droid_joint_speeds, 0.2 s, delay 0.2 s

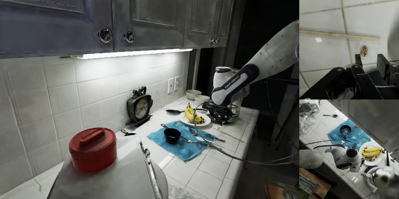R joints -9 18 -37 -122 -6 144 70, 395 -461 42, -8 -27 -96, 95 -32 1, 25. Camera 395 525 506, 41 -85 -34, -90 -44 2

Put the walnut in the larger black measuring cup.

[-0.05, 0.10, 0.04, 0.00, 0.07, 0.09, -0.04, 0.70]
